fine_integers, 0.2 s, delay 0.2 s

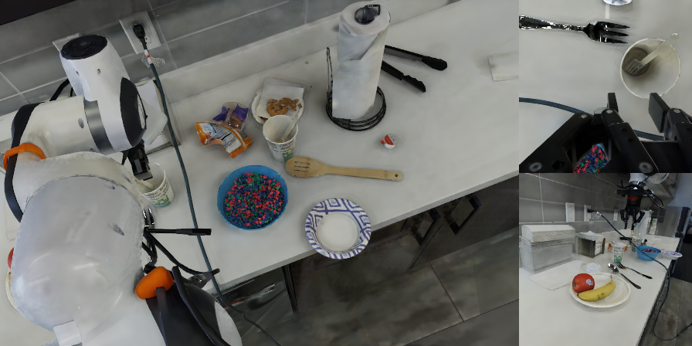R 600 98 213, -2 10 -99, 99 14 -1, 36. Camera 95 -143 954, 50 0 -87, -21 -97 -12
59957,9790,21278,-20052,-23036,-953,3638

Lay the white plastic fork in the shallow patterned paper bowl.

66981,15033,17599,-24355,-19773,14,3642
